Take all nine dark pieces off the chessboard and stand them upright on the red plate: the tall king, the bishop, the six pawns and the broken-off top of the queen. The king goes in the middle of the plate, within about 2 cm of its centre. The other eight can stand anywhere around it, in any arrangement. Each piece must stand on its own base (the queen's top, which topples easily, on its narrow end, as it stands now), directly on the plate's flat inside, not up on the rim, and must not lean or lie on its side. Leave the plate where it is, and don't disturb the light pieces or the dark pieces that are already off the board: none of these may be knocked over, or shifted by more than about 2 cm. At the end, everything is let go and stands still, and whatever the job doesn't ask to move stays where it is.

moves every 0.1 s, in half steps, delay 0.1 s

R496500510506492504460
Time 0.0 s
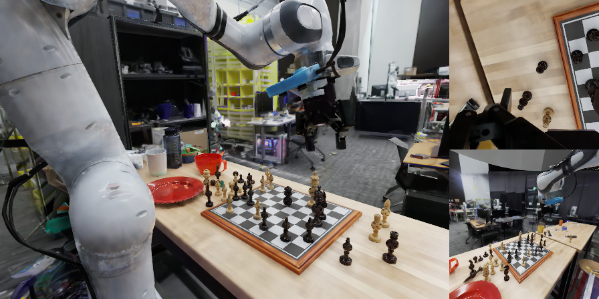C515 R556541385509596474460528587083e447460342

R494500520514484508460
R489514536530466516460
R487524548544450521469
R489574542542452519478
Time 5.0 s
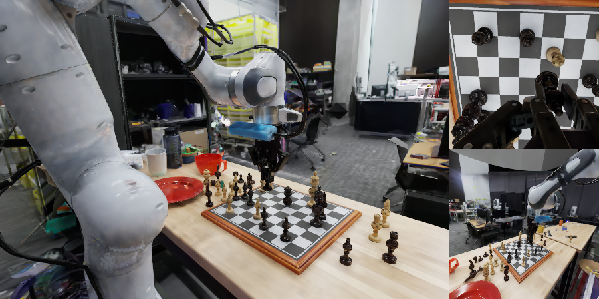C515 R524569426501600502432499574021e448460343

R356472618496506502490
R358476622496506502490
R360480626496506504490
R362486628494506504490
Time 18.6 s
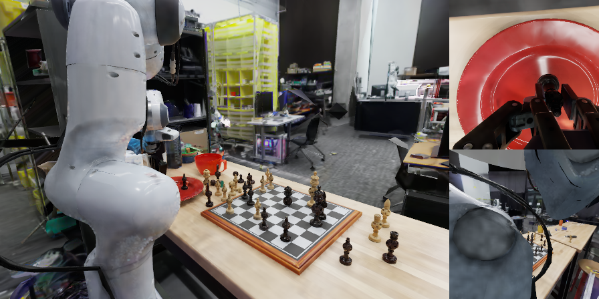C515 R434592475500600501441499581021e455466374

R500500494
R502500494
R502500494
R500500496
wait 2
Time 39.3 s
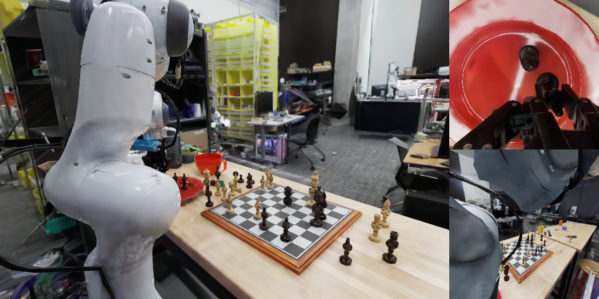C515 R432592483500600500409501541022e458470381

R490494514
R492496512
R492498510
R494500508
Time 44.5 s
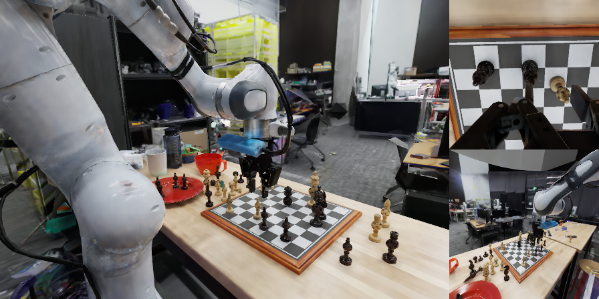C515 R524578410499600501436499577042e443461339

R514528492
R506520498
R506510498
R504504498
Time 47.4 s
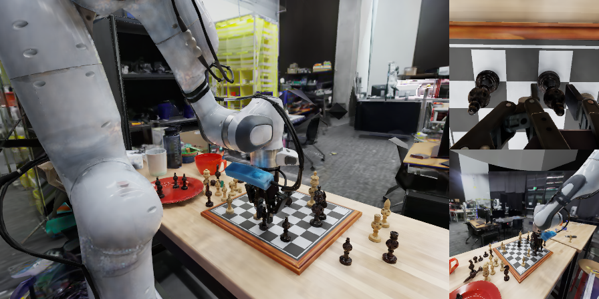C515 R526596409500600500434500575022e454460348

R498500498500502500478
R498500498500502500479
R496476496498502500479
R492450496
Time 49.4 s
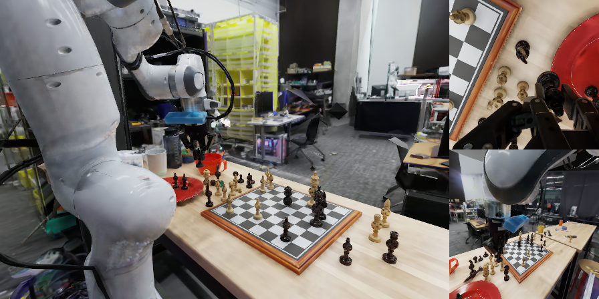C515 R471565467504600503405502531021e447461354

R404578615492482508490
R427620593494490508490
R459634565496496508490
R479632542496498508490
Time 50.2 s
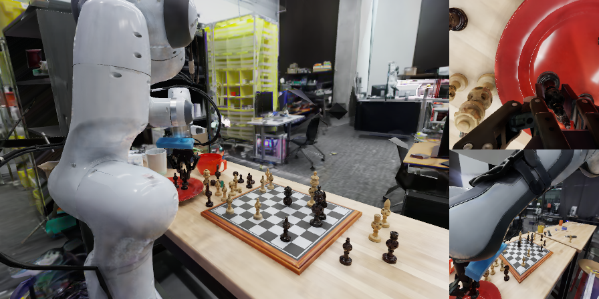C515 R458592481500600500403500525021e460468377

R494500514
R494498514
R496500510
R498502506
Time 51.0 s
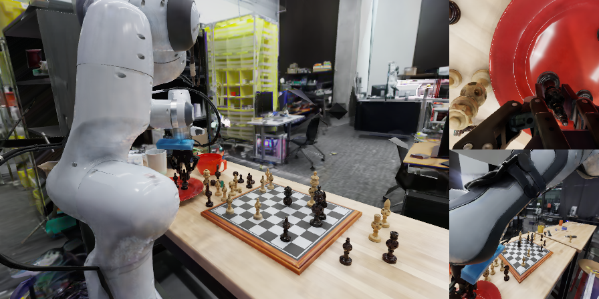C515 R458592483500600500403500525021e461469379

R500498496
R500496496
R500498496
hold
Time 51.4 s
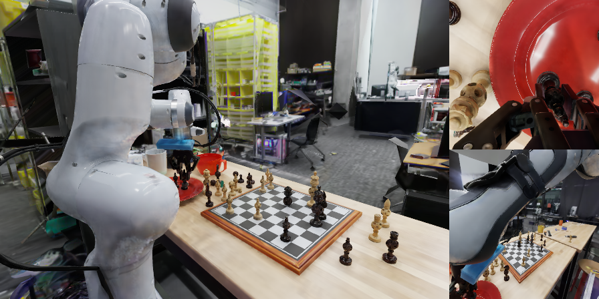C515 R458592483500600500403500525021e461469379

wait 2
R500512502502498500490
R502528504504498500490
R500540504
R500552506
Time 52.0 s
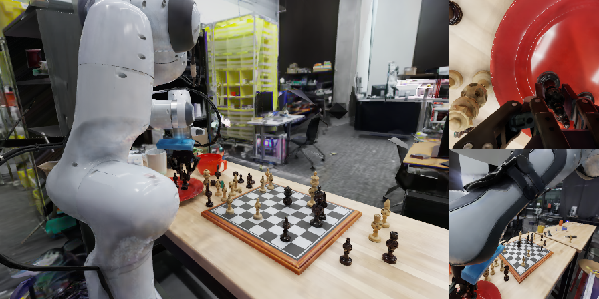C515 R458593483500600499403501524021e462469380

R498548506
R498540506506502502490
R498526506506502500490
R498514506506502500490
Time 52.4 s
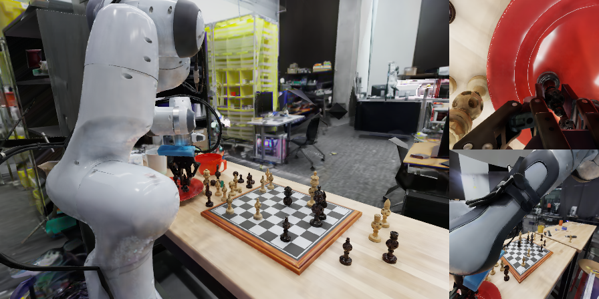C515 R458599483500600499403500524021e463471382

R498510504506502500520
R498508504506500500520
R498508504506500500520
R498508504506500500514
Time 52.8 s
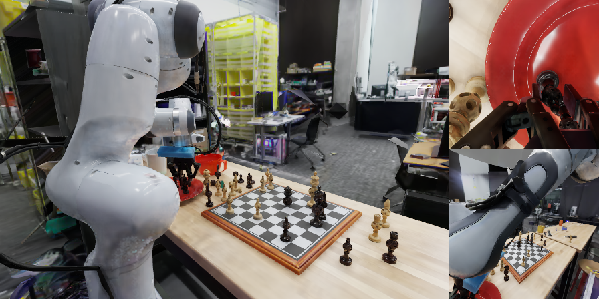C515 R458599483500600499403501524032e463471383

R498482494502502502505
R500456486496502502500
R508398478
R514344470
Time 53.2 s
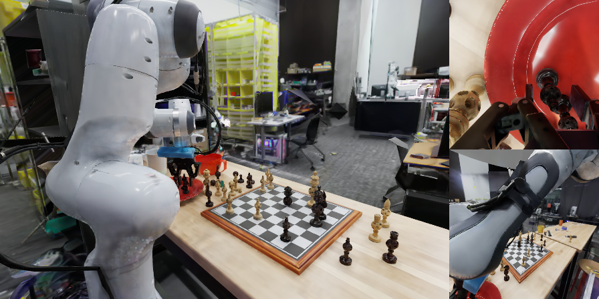C515 R458597483501600500403500525041e462470380

R541322443498504502500
R563320417500506502500
R590372379500512502500
R608424350498516502500
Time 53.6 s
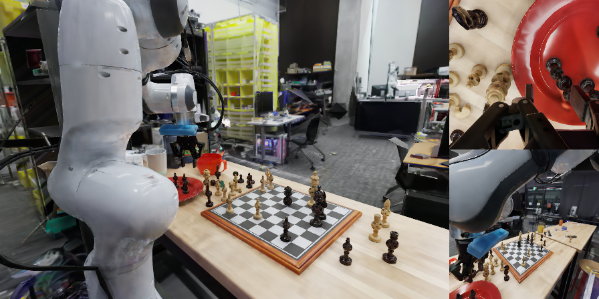C515 R465576479501600501404501529041e456464368

R617470334498522502500
R617492330498526504500
R613498332498528504500
R610498338500530504500
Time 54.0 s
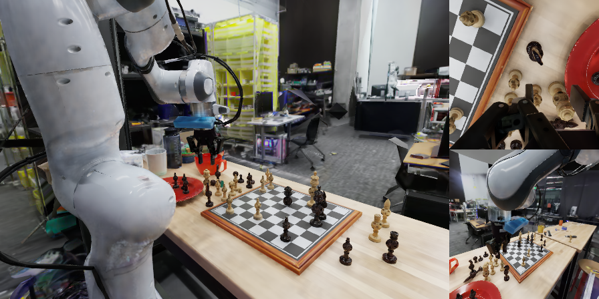C515 R488570455502600499410502544041e448461351

R606496344502532504500
R604496348502532504500
R604498350504532504500
R606500352504530504500
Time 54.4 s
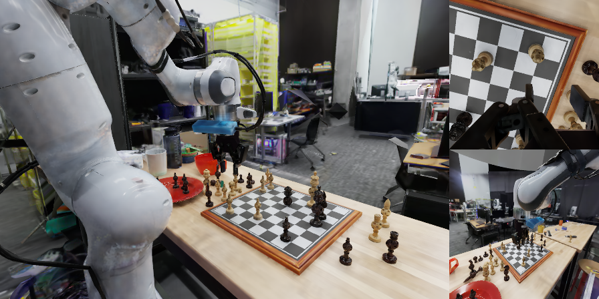C515 R504570436502600498419502558041e444461343

R610502352504528504500
R614506354502526502500
R616512356502522500500
R616516362502518500500
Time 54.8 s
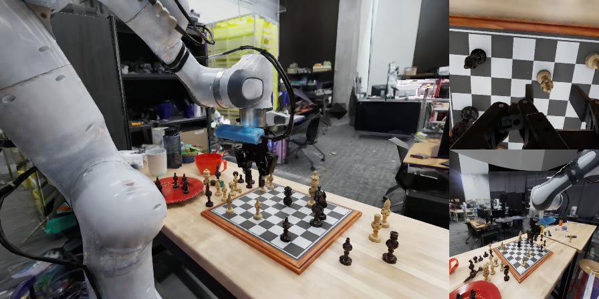C515 R525572411499600499432500573041e442461338

R594534389502508500500
R575550415
R543556453
R522556480
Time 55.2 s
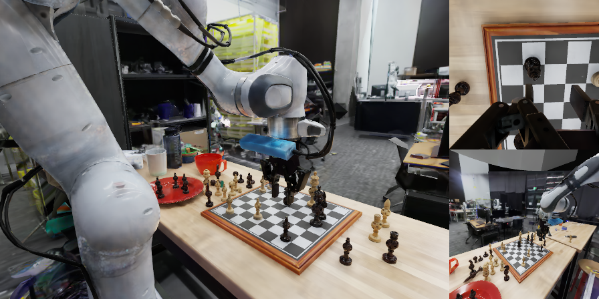C515 R537577396500600501436499577041e444461339

R510538494498494500500
R506520498498494500500
R506506498
R506500500
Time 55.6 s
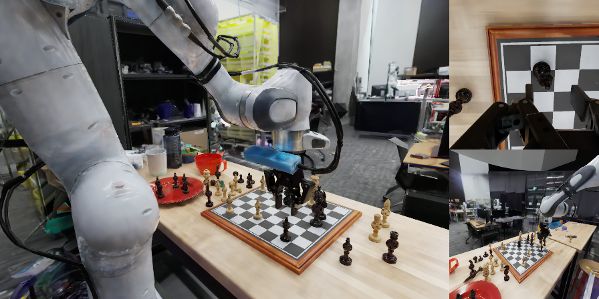C515 R538581395499600500436499577041e448460341

R506498500
R506498500
R506498500
R504498498
R504498498
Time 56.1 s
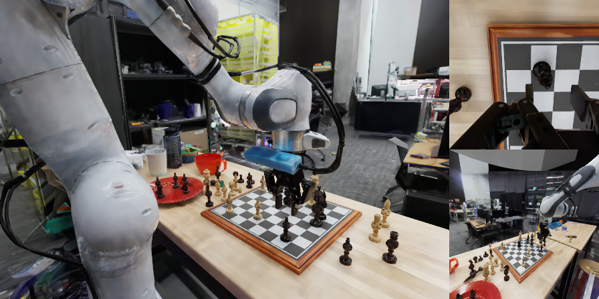C515 R538581395500600500434500576041e448460341

hold
hold
hold
hold
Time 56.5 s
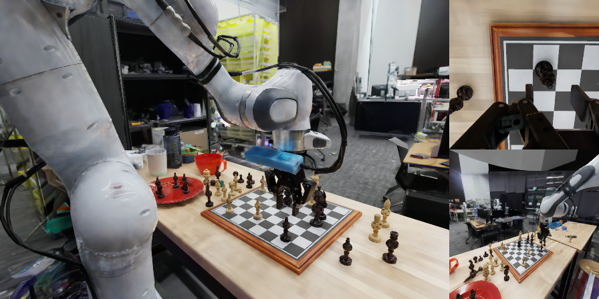C515 R539581395500600500434500575041e449460342

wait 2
R500518504
R502536506502500500500
R502556506
R498572504
R494570502
R492564502
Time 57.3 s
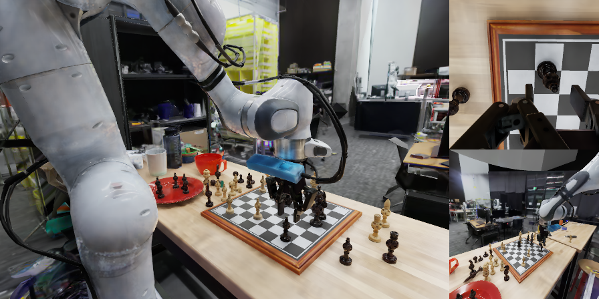C515 R540588395500600500434500575041e452460344

R494546502
R494532502
R492516502
R490508502
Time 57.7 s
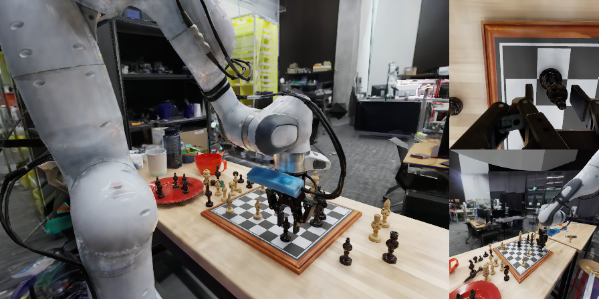C515 R540595395500600499434500575041e457461347

R490502502
R490502502
R490502502502502500460
R490504502502502500460
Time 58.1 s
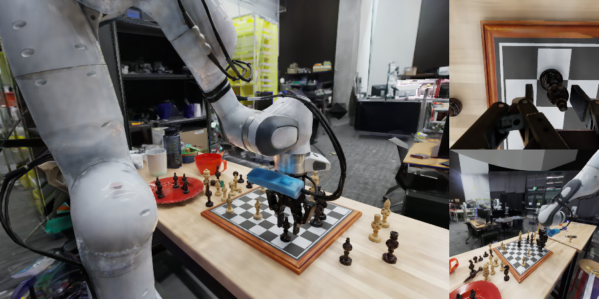C515 R540595395500600499434500575039e458461347

R490504502502502500461
R492502502502502500470
R494500502502502500478
R494500502500500500479
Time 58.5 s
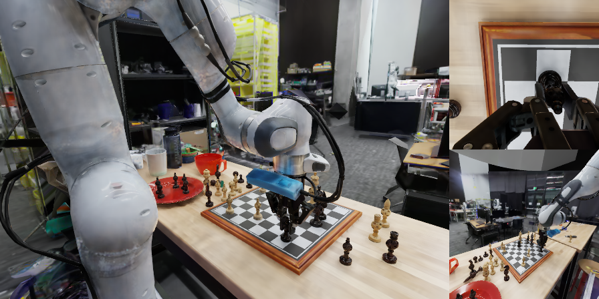C515 R539596395500600500434500575021e457461347

R490476500500500500479
R488450498
R468406514498502502490
R448368531
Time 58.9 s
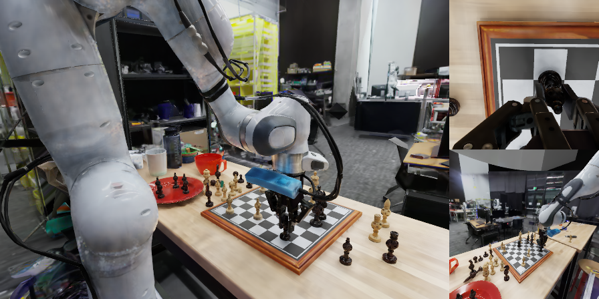C515 R538593396500600500434500575021e453461345

R417360561498510500490
R393368584500516498490
R373396594498520498490
R363420596498524500490
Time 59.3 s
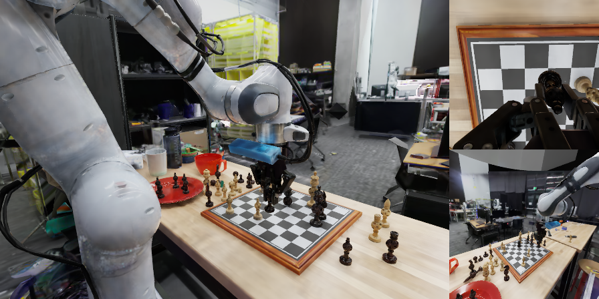C515 R527577406500600501436499577021e442461339

R361442594496528502490
R361456594496532502490
R363466594496534502490
R365470598496534502490
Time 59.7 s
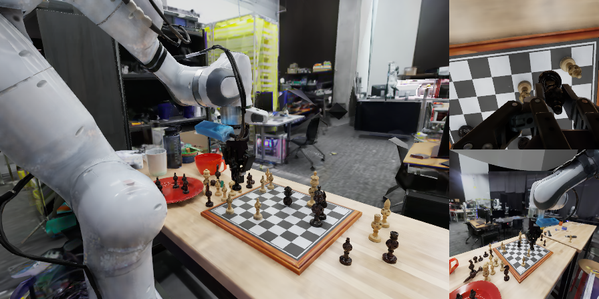C515 R505569422501600502446499584021e433463334

R366474602494534502490
R366476604494534502490
R364480610494534504490
R364484614494534506490
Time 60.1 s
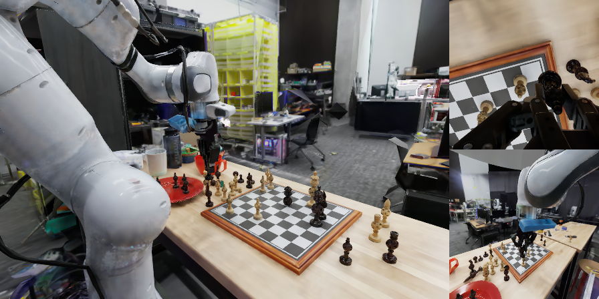C515 R481566439503600503461499592021e430464335

R362490618494532506490
R362492620494530508490
R362512622494526508490
R366530622494524508490
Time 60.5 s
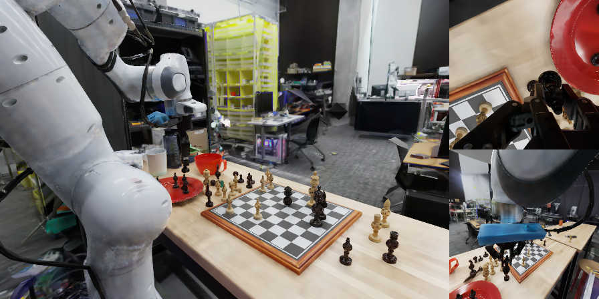C515 R459566455502600503474498596021e433463343

R396574608494516506490
R423610593494512504490
R461624567496508506490
R485624548496506506490
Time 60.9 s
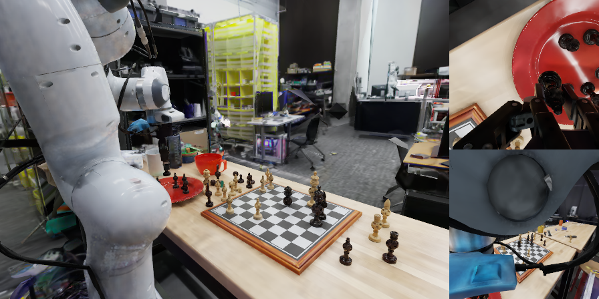C515 R444576465503600501479499598021e440462354

R499594536496504506490
R504568528498504504490
R504536522
R506512520
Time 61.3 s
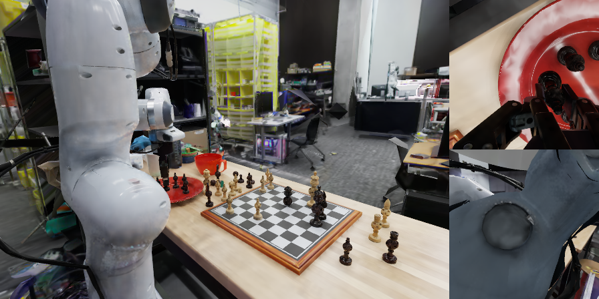C515 R442592468499600500479500598021e452464367

R510498518
R512492518
R512492518
R510494514
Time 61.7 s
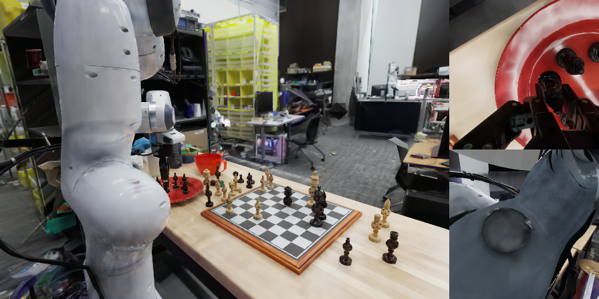C515 R442592469499600500480500598021e454464368

R506498510
R502502504
hold
R498502496
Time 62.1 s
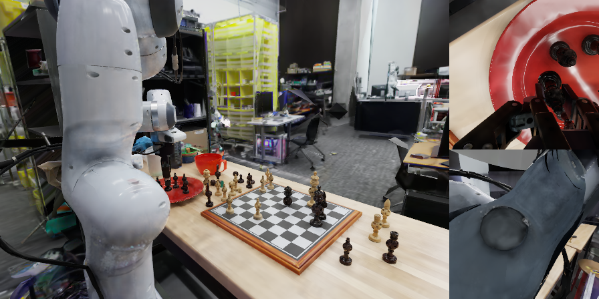C515 R443592471500600501481499598021e455464369

R498500494
R500498496
R500498496
hold
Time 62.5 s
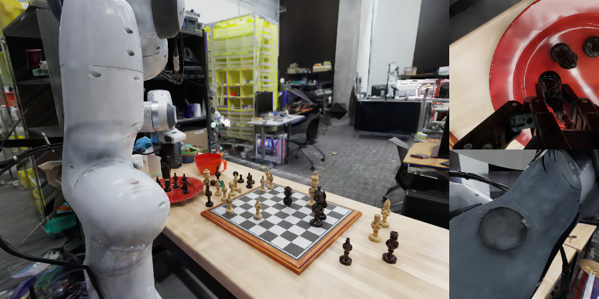C515 R443592470500600500481500598021e456465370

hold
hold
R502512502
R502528504504500500490
R502542504
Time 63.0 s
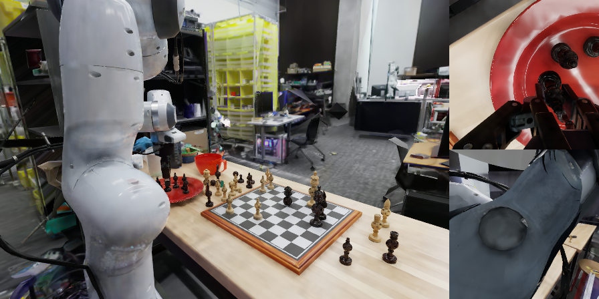C515 R444592470501600500481500598021e456465370

R498552506
R498548506
R496542506
R494528506
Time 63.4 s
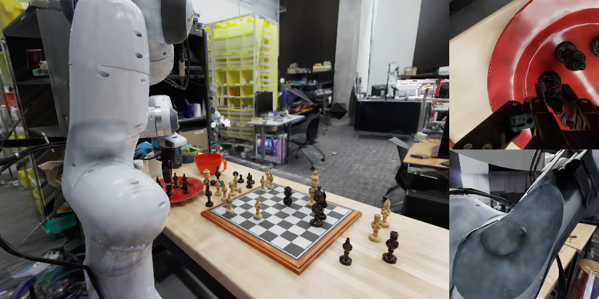C515 R444598470501600499481501598021e459466373

R492518504
R492512504506500502520
R492510506506500500520
R494510504506500500520
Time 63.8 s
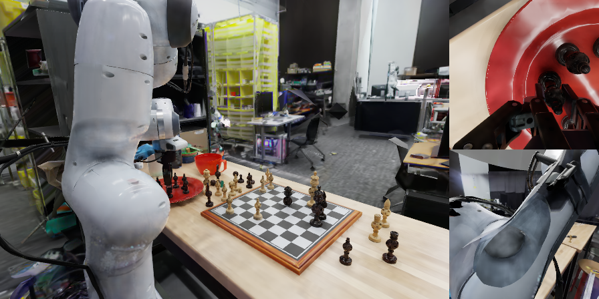C515 R444599470500600499481501598024e461467374

R494510504504500500514
R496486494500500502505
R498460486496500502500
R516404482
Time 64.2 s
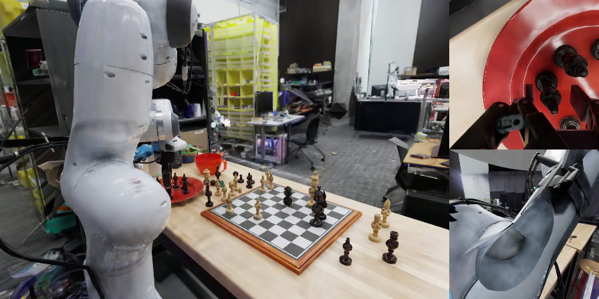C515 R443599471500600501482499598041e460466374

R532354476
R573332465498492496500
R607334450500488494500
R639374432500482496500
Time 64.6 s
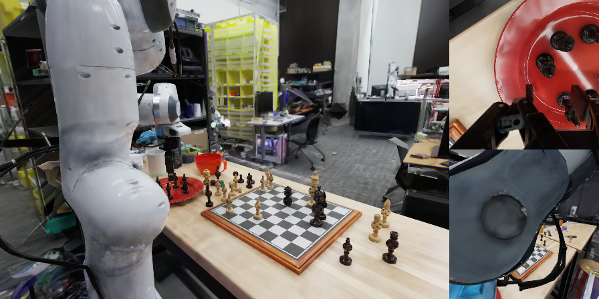C515 R451580469499600500481500598041e450463363

R659414420500480498500
R669458413498476502500
R669486411498474504500
R663498414498472504500
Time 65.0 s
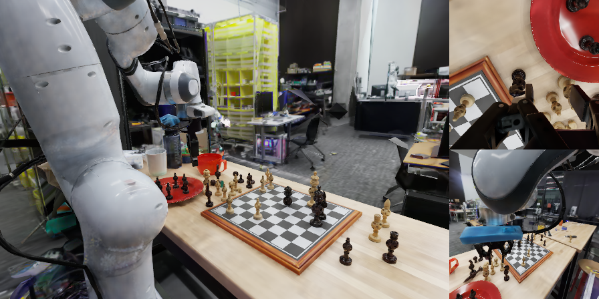C515 R474570461502600501474500596041e443461353

R659500418498470506500
R657498422498468504500
R659496426498468502500
R663496428498466502500
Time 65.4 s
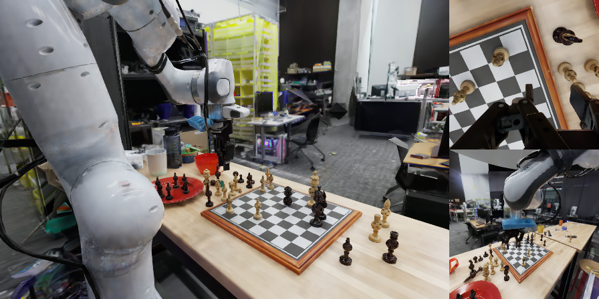C515 R504570448501600501461500592041e446461352

R665500431498466502500
R669500437498466504500
R673500443500468504500
R675502447500470504500
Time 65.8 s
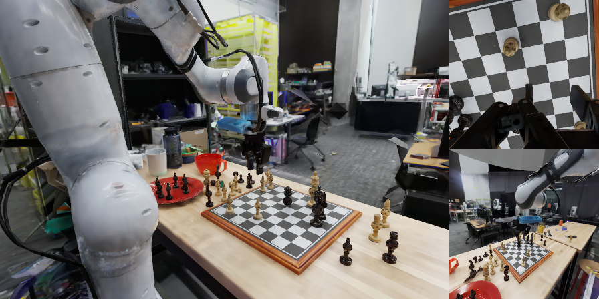C515 R526570437501600500450501586041e452461352

R677504447500470504500
R677506449498472504500
R675508449498474504500
R655512458498480504500
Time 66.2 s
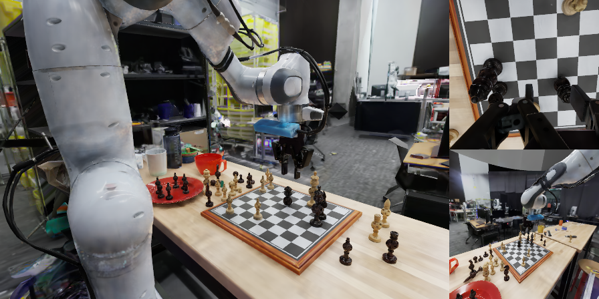C515 R556571426502600501439501579041e466463356

R633516466498486506500
R586522483498490506500
R548526495498492506500
R520516504498492506500
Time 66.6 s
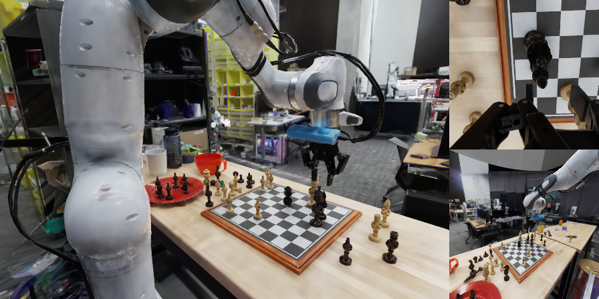C515 R572575420501600500437501578041e476466359

R506504506498492504500
R504494504500492502500
R502490504500492502500
R502490504500492502500
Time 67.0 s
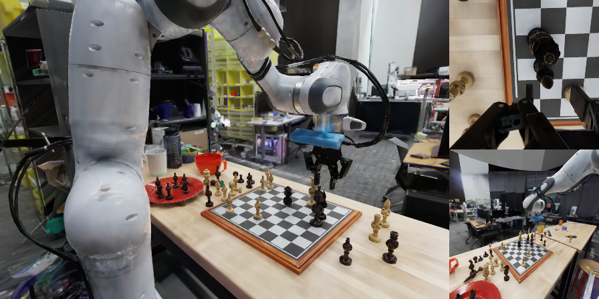C515 R572576421501600500437500577041e479467360

R502492502500494502500
R500492502
R498496500
hold
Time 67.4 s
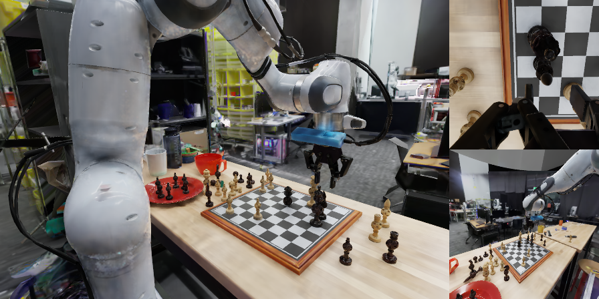C515 R573575421501600500435500576041e479467360

hold
hold
hold
hold
